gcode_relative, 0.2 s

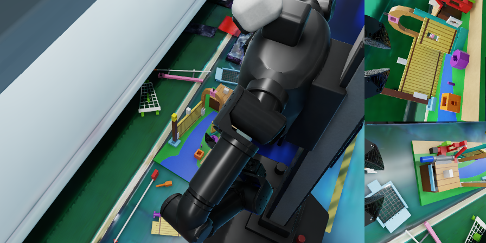R 177 -380 134, 17 59 -79, 96 -28 0, 40. L 162 59 163, 80 -49 -36, 41 87 -27, 31. Camera -68 731 1265, 26 -50 -83, -89 -46 0

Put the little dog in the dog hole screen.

T1 G91 G1 X-18.0 Y-18.7 Z-16.0 A-4.9 B1.8 C0.3 S39.9
T2 G91 G1 X2.8 Y23.7 Z11.2 A-3.1 B4.3 C1.0 S30.5
